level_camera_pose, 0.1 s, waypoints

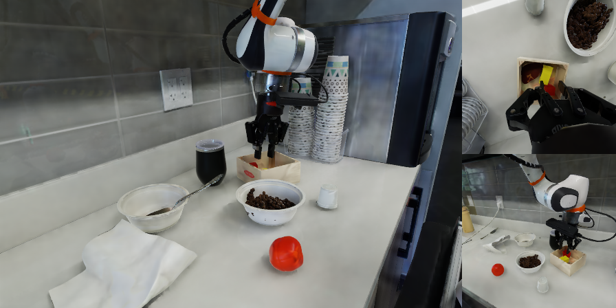R 84 254 740, -11 99 -8, -82 -14 -55, 40. Camera 339, -1 32 95, 100 4 0
R521563435489599492418486445040

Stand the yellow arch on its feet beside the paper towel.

R523571433490599496406490467040
